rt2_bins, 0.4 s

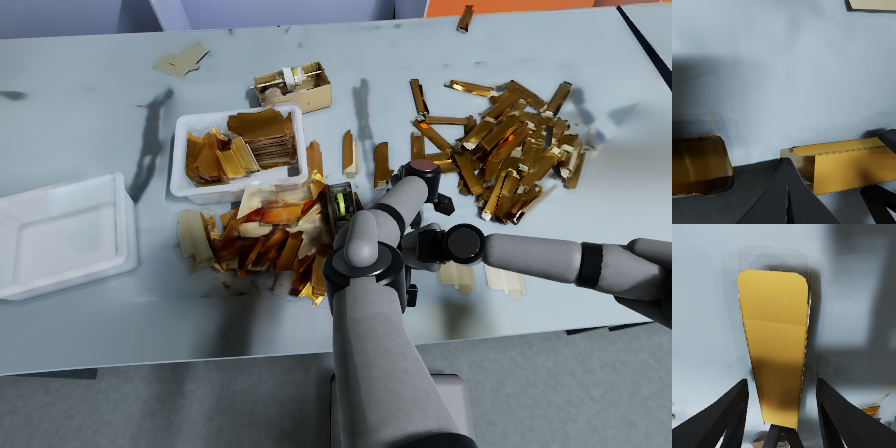R 422 79 19, 27 -1 -96, 5 100 1, 43. L 487 75 12, -26 0 -97, -97 -1 26, 0. Camera 147 223 757, 43 0 -90, 0 -100 0

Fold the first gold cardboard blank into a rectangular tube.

0 128 128 126 128 128 128 131 128 128 128 128 128 128 255
